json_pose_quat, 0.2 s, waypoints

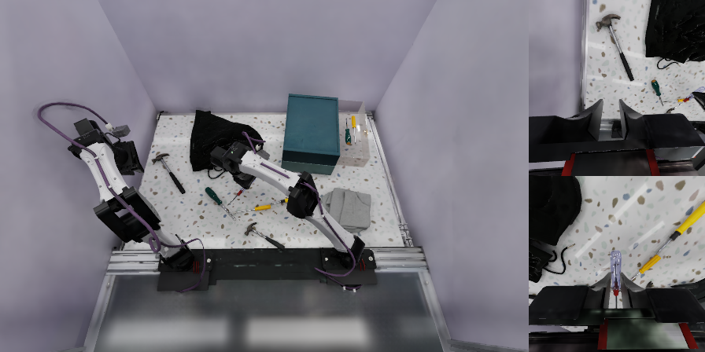R 285 77 89, 32 -24 -92, -65 -76 -2, 18. L 287 475 203, 42 -2 -91, 19 -98 11, 30. Camera -173 12 964, 49 0 -87, -1 -100 0
{"right": {"position": [0.285, 0.077, 0.089], "rotation": [0.061, 0.918, -0.340, 0.194], "gripper": 0.018}, "left": {"position": [0.287, 0.475, 0.203], "rotation": [0.033, 0.971, 0.105, 0.212], "gripper": 0.030}}

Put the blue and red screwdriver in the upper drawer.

{"right": {"position": [0.288, 0.076, 0.095], "rotation": [0.051, 0.916, -0.342, 0.201], "gripper": 0.000}, "left": {"position": [0.288, 0.476, 0.204], "rotation": [0.033, 0.971, 0.107, 0.212]}}
